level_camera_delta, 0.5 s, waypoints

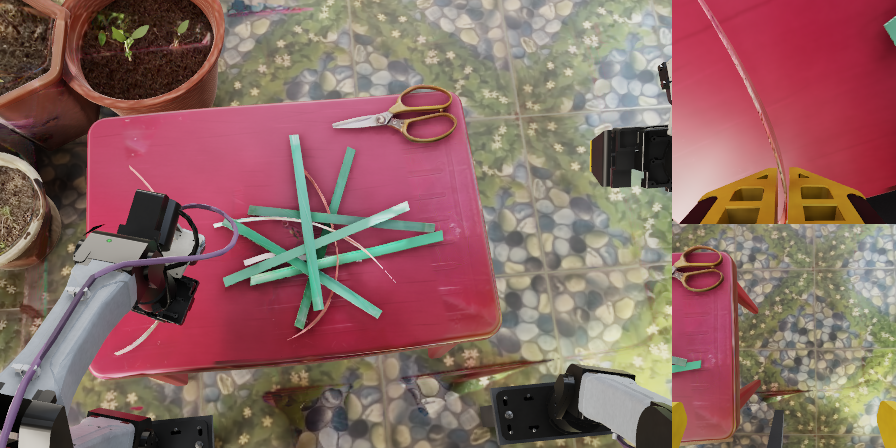R 354 695 305, -5 86 50, 100 1 8, 93. L -243 964 179, 0 100 -1, 94 0 -33, 1. Camera 1013, 0 95 30, 100 0 0

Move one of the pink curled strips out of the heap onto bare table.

R500500500 L498520500500500500499
